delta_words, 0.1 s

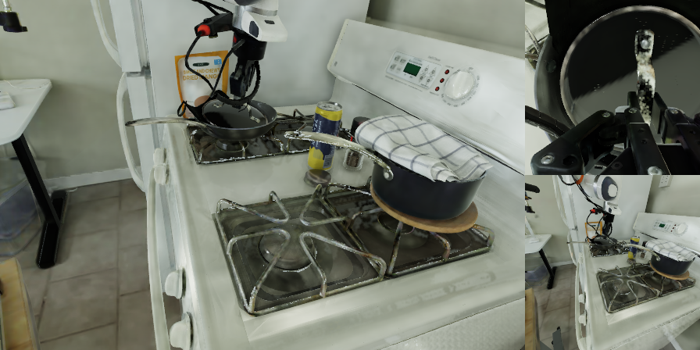R -46 258 731, -17 98 10, 24 -5 97, 16. Camera 366, 3 54 84, 100 -5 0

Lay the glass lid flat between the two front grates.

R right 3 up 25 near 4 ccw 1 tipright 1 close 16
